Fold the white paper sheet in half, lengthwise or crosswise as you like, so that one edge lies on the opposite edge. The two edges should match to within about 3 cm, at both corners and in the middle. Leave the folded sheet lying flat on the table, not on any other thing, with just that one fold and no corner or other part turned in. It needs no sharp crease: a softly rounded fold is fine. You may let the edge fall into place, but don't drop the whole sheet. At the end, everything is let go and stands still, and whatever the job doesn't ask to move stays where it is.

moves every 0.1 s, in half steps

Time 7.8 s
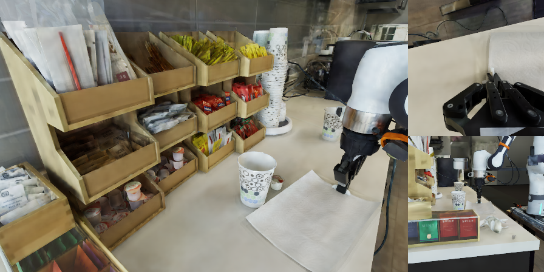C525 R590595368499600501421500438008e652451306

R501508496499500499492
R501506496499500499492
R503484497
R503464497
R499432493
R494402491
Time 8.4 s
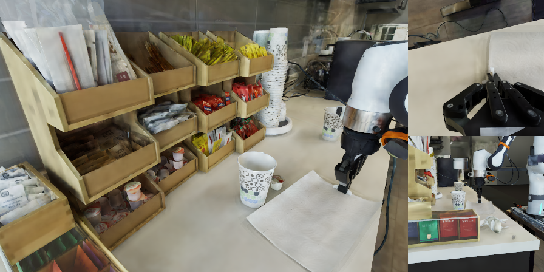C525 R591593368500600500421500438008e653451305

R480374486
R471360478
R476388479
R485422481
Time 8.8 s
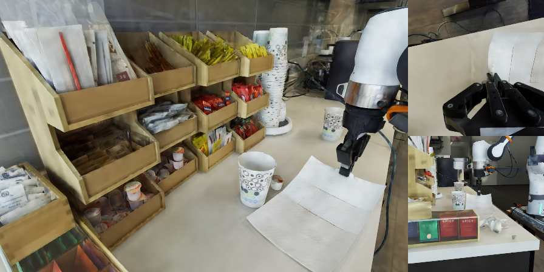C525 R587580366500600500422500437008e659450298

R496454487
R500472492
R499480496
R497484497
